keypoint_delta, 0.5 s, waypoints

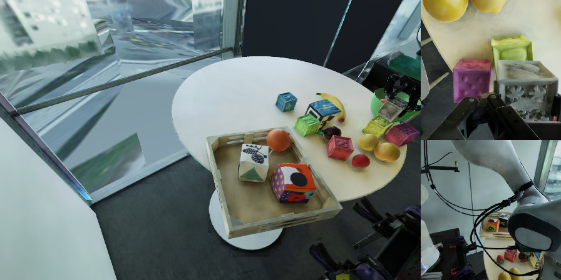R 618 417 545, -1 100 1, -41 -2 91, 50. Camera 518, 0 72 69, 100 0 0

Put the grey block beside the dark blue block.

R482444508484499532519501460
